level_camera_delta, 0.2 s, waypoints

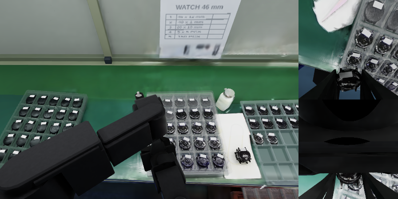R -9 586 222, -27 50 82, 95 0 31, 45. L -16 585 245, -1 100 1, 95 1 32, 44. Camera 670, -2 84 55, 100 3 0

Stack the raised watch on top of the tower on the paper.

R500500499500500500494 L500500499499500500516
